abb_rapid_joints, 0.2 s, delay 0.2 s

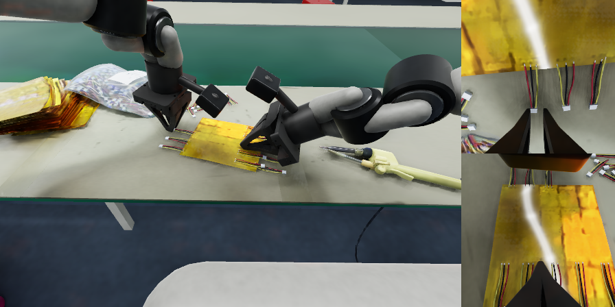R joints -84 65 -87 -134 67 18 -14, 366 27 14, 21 76 -62, 97 -26 0, 0. L joints -110 57 -98 -111 14 19 -71, 420 176 16, 5 10 -99, -93 37 -1, 11. Torso joints 320. Base. Camera 62 59 302, 70 0 -72, 1 -100 1
T_ROB_R: MoveAbsJ [-84.1,65.1,-86.7,-133.6,67.0,18.1,-13.8], vmax, fine, tool0;
T_ROB_R: g_MoveTo 0.0;
T_ROB_L: MoveAbsJ [-109.9,57.1,-97.6,-111.4,13.6,19.4,-70.6], vmax, fine, tool0;
T_ROB_L: g_MoveTo 11.4;
Set_torso [320.0];
Set_base [0.0,0.0,0.0];

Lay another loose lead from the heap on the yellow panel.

T_ROB_L: MoveAbsJ [-110.1,57.3,-97.8,-111.8,13.6,19.5,-70.6], vmax, fine, tool0;
T_ROB_L: g_MoveTo 10.8;
Set_base [-0.2,0.0,0.0];
